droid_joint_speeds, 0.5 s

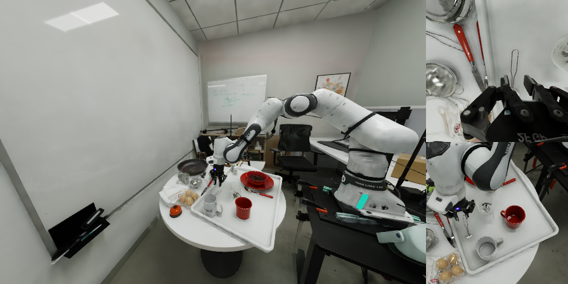R joints 0 53 10 -89 -10 146 -67, 701 117 77, 6 6 -100, -99 15 -5, 35. Camera 356 768 585, 48 -84 -26, -87 -49 -3

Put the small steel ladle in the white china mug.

[0.05, 0.08, -0.04, 0.09, -0.02, -0.03, 0.05, 0.61]
